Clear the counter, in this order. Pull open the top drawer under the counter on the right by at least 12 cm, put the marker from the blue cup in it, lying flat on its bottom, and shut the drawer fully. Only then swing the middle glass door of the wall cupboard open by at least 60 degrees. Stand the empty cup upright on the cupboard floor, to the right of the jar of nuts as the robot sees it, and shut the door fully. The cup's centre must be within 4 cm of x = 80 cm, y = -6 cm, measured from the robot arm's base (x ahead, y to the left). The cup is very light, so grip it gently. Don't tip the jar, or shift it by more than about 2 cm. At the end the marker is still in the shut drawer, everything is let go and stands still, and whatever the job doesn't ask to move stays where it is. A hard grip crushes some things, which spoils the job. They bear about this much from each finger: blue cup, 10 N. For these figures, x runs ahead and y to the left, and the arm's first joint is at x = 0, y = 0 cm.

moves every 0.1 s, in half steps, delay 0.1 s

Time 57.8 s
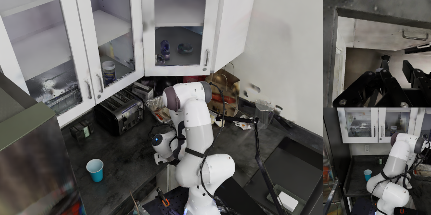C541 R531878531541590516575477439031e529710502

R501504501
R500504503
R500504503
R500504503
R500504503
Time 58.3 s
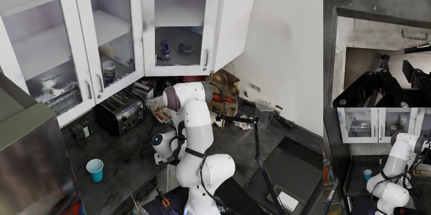C541 R531878530541590516575477438031e529710502

R500504503
R500504503
R500504503
R496502507e496502501
R488492517503504500500e493496496
R478476532510510502500e486486485
R465456550515516505500e480472470
R448430568522520506500e473456454
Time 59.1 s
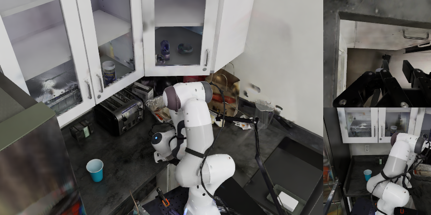C541 R529875535541590517571480433031e528708499

R428404581529526511500e467442435
R411380589535532517500e464432421
R391360592537536525500e467424407
R371342591540540534500e475420395
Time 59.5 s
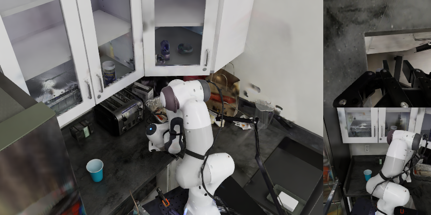C541 R516860549537590524561496420031e525700491

R355324585541544541500e485420388
R338306576541546549500e498422381
R326292560538548558500e512426379
R318278545533548567500e528430378
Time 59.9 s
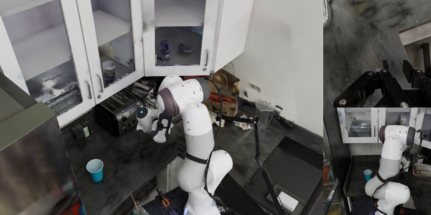C541 R491832561522591534538524411031e524690476

R373340523524534552500e527452412
R375332510520532556500e538456415
R368320500516536564500e549460418
R348288490513540578500e563462413
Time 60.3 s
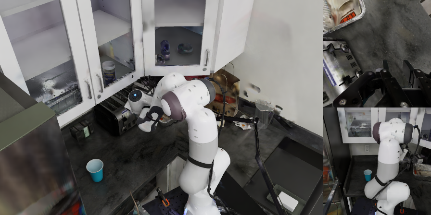C541 R470805565501591541512541409031e529683462

R342260475509540585500e579464409
R392322476505528564500e563474433
R403324465500524564500e571480441
R409326459494526569500e576486453
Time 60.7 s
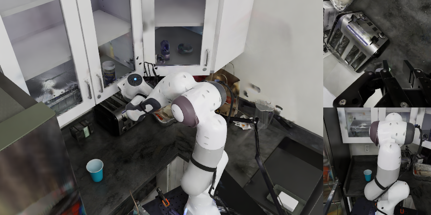C541 R452778562479587545487543411031e537679453

R407310451488526577500e586490457
R413302445485524580500e593494465
R428310444481522576500e594500472
R445330447478518570500e588504483
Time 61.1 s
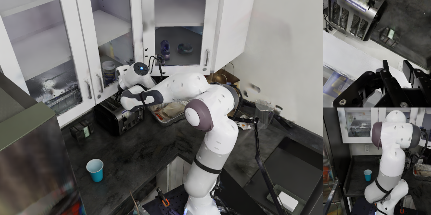C541 R438747554450575543461524411031e550678446

R459356453478514562500e577506491
R470384462480512552500e564508498
R480412473483510541500e549508503
R485442484488508528500e534506507
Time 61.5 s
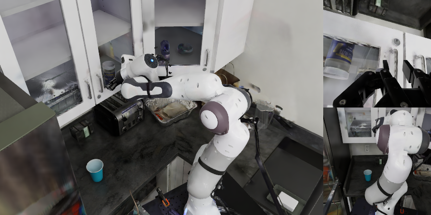C541 R434731548436566539453507412031e558679444

R489468494492506518500e520504509
R492484500495504513500
R491492503497504508500
R491496503498504507500
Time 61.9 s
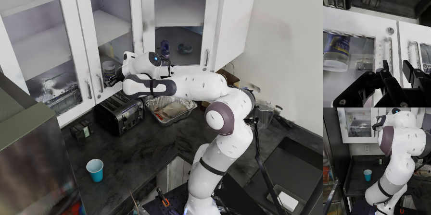C541 R434727547433563538452502412031e561679444

R491494503500504506500
R491494503500504506500
R494498503
hold
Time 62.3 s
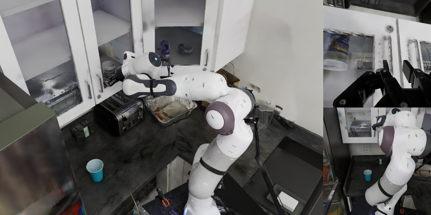C541 R433726547432562539451500413031e561679445

hold
hold
hold
hold
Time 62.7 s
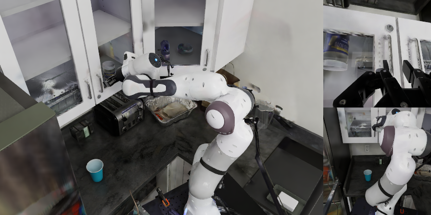C541 R433727547431561539451500413031e561679445

hold
R487512510
R473526518
R458538526
R448544532
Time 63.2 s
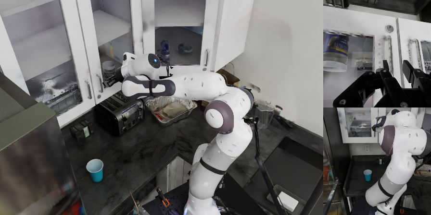C541 R431729548431562539450500413031e559679447

R448538532
R454528533
R467512526
R478500521
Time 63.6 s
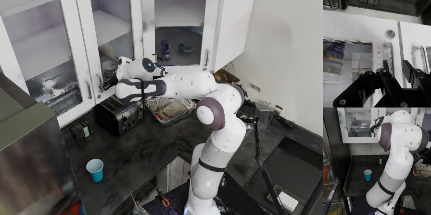C541 R425736551432562539450500413031e552679450

R487492515
R493490513
R493490510
R494492508
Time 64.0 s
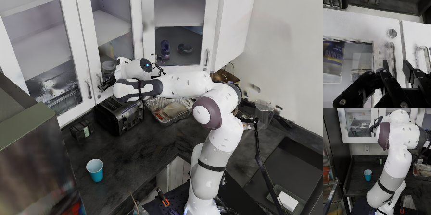C541 R424736552432562539450500413031e550679451

R493494507500498500469
R496498504500498500469
R496500501499498499472
R499502499499498499482
